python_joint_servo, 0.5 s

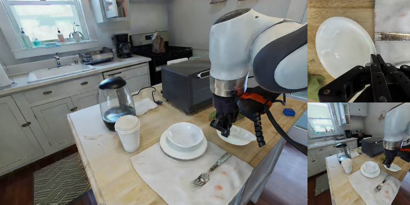R joints -1 9 13 -139 -22 143 33, 465 73 79, -2 -19 -98, 4 98 -19, 4. Camera 297 481 413, 71 -53 -47, -62 -78 -7
arm.servo_j([-0.022, 0.158, 0.226, -2.435, -0.381, 2.497, 0.570])
arm.gripper.move(0.004)

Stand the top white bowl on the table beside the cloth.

arm.servo_j([-0.010, 0.245, 0.200, -2.432, -0.489, 2.570, 0.664])
arm.gripper.move(0.000)
